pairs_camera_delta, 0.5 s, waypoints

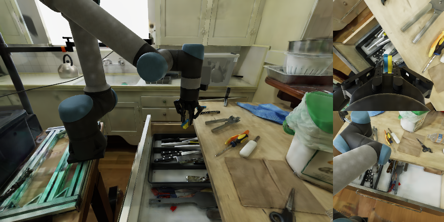R 90 41 606, -1 89 46, 81 28 -51, 24. Camera 383, 1 -89 -46

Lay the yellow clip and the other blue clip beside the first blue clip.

position x=+104 y=-106 z=+189 rotation rx=-0.4 ry=+28.5 rz=+15.0 grip=-24
